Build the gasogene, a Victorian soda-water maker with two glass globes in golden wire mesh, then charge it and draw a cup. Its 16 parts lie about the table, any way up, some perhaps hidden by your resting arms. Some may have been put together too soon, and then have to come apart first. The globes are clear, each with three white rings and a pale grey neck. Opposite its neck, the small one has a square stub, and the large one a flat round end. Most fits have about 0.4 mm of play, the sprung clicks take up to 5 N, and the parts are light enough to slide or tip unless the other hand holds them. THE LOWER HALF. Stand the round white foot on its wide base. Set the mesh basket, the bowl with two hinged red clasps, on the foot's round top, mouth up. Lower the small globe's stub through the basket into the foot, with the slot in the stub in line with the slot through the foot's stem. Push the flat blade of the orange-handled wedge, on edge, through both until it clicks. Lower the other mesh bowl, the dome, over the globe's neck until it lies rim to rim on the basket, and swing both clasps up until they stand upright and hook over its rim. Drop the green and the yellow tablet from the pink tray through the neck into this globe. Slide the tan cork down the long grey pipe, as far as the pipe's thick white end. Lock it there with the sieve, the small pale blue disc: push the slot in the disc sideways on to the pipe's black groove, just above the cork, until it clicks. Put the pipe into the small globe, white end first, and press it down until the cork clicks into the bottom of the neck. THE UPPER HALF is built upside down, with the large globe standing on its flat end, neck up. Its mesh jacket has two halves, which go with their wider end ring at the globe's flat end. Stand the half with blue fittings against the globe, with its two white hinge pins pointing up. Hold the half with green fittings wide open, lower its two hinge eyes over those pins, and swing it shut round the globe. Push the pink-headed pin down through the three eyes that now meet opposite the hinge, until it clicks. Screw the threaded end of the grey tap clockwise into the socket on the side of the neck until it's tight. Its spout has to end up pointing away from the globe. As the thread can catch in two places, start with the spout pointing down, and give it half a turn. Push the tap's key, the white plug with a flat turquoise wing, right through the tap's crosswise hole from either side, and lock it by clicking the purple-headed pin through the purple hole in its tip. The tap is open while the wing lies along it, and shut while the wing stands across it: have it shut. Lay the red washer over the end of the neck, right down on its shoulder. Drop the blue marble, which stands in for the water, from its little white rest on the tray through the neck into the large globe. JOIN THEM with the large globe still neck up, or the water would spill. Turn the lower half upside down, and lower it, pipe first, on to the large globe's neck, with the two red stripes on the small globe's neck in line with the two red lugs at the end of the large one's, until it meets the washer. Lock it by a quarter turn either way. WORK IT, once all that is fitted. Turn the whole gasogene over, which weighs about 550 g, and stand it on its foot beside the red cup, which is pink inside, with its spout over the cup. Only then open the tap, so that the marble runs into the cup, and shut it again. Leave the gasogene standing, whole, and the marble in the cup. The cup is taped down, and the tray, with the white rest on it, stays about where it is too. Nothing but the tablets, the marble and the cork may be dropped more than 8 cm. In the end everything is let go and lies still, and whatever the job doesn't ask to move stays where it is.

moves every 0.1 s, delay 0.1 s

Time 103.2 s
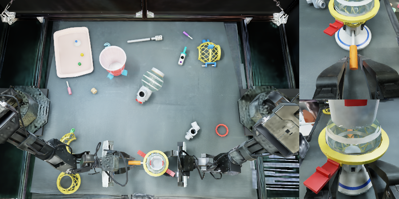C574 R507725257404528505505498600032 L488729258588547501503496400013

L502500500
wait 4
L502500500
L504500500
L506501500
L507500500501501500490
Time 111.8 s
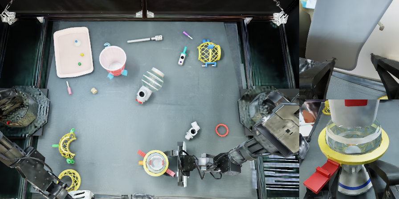C574 R507725257404528506505498600032 L451721216534576444406529481059

L469498500517529495500
L469497502517529495500
L472496507518528495500
L475496511518528494500
L478496515519527494500
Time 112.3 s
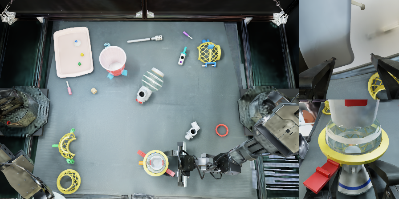C574 R507725257404528506505498600032 L438721217517589456412533534059

L481495518519526494500
L485493521520525493500
L489492523520525493500
L493489526521524492500
L496488529522523492500
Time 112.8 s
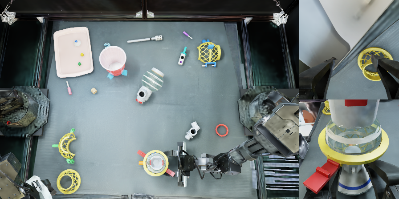C574 R507725257404528506505498600032 L429718228513598483441521578059

L499485530522522491500
L502484529522520491500
L504486523517515493500
L504488516513510495500
L503493507507505497500
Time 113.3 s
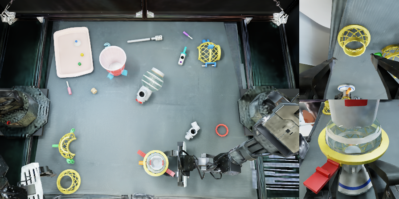C574 R507725257404528506505498600032 L429713238521598506466502594059

L501497502503502499500
L501499498
L501499498
hold
hold
L501500498
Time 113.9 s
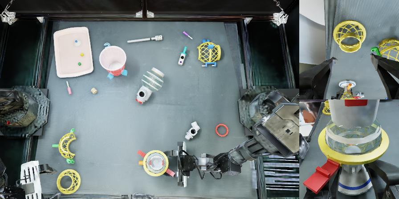C574 R507725257404528506505498600032 L429711240524597508469499595059

hold
hold
hold
hold
hold
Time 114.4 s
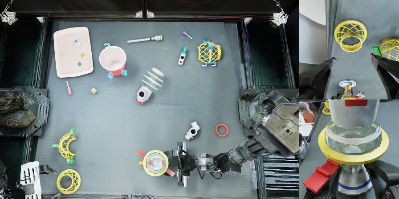C574 R507725257404528506505498600032 L429711239523597509469499595059

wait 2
L501503500
L501507500
L503514500501501499500
L504521502
L504524504501501500500
L504523506
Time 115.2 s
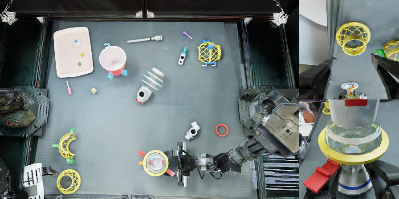C574 R507725257404528506505498600032 L430717238524597508472499596059

L504518506501500500500
L504515507
L503513507
L503512507
L502510507
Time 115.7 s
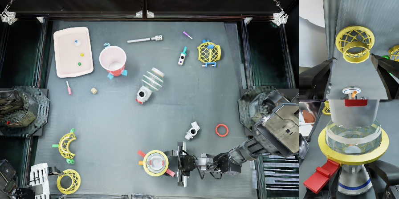C574 R507725257404528506505498600032 L432722238525597508473499596059

L502509507
L502511507
L502511507
L501511508
L501512508
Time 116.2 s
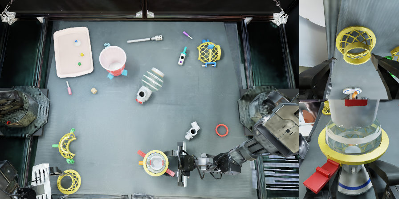C574 R507725257404528506505498600032 L432722237526596507473500596060

L501512509
L501511508
L500512508
L500512508
L501512509
L500512509
L500512509
L500512509
L500512509
L500512509
L500512509
L500512509
L500512509
L500512509
L500512509
L500512509
L500512509
L500512509
L500512509
L500512509
L500512509502499501460
L500512509502498501460
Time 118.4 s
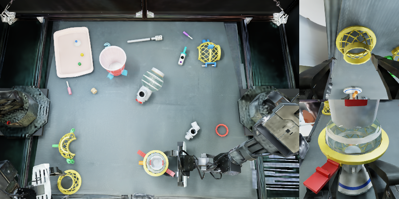C574 R507725257404528506505498600032 L433722237526596507473501596048

L499511509502498502460
L497511509502499502472
L499505507501499501486
L500503507
L499503506
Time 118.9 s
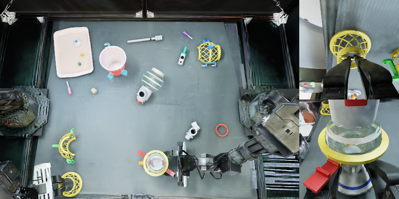C574 R507725257404528506505498600032 L433725238525596508473499596000

L499504507
L500502505
L500502503
hold
hold
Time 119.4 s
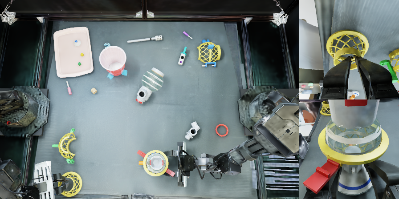C574 R507725257404528506505498600032 L433726240524597509472498596000

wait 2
L500493500
L500487500
L500478499
L502470496
L503469494
L502472494
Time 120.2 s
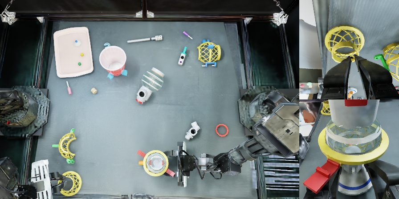C574 R507725257404528506505498600032 L432720241524597511472496596000

L502481494
L502488494
L502492494
L502492494
L503492493
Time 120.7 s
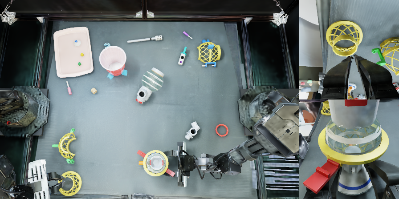C574 R507725257404528506505498600032 L432716241524597511472496596000

L502494495
L501497497
hold
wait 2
L500500499500500500540
L500502499500499500540
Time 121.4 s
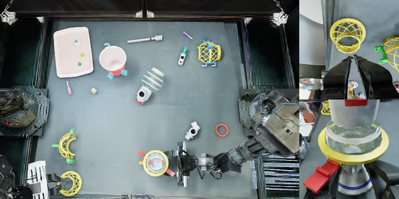C574 R507725257404528506505498600032 L433715240524597509472498596005

L499504497500499500540
L498507497500499500529
L498510496500499500516
L497513496501499500506
L497514497
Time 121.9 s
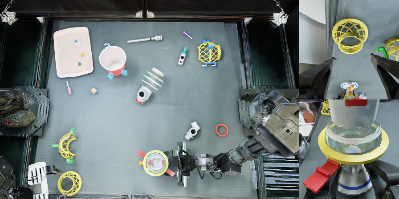C574 R507725257404528506505498600032 L433716239525597508470500595059

L497513498
L498512499
L498512501
L498511502
L498510503
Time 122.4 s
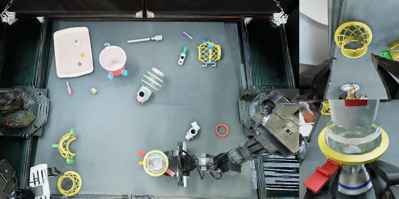C574 R507725257404528506505498600032 L433718237525597507470501595059

L498508503
L497508504
L498509505
L498509505
L498511505
L498513506
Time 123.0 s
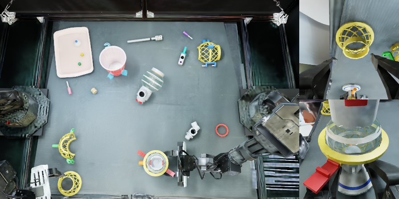C574 R507725257404528506505498600032 L433719236525596507471501596059

L499515507
L499515507
L500515507
L500515507
L500514508
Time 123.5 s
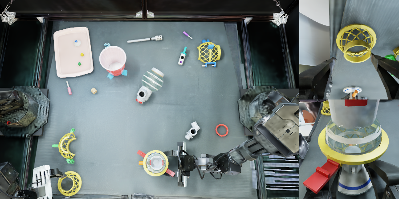C574 R507725257404528506505498600032 L434722236526596507471501596059

L500512509
L499510508
L499509508503499502500
L498509508503499502500
L498508508
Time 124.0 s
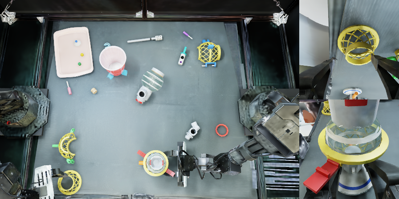C574 R507725257404528506505498600032 L434724236525597507471501596059

L498507507
L498506506
L499504504
L499502503
hold
